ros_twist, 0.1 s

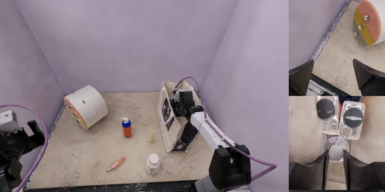R 416 -252 176, 71 12 -69, 12 -99 -4, 30. L 190 409 329, 80 43 -43, 47 -88 0, 87. Camera -86 -33 839, 70 -5 -71, -5 -100 2

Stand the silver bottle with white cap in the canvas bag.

right_twist: {linear: {x: 0.000, y: 0.000, z: 0.000}, angular: {x: 0.00, y: 0.00, z: 0.00}}
right_gripper: {position: 0.000}
left_twist: {linear: {x: 0.000, y: 0.000, z: 0.000}, angular: {x: 0.00, y: 0.00, z: 0.00}}
left_gripper: {position: 0.087}
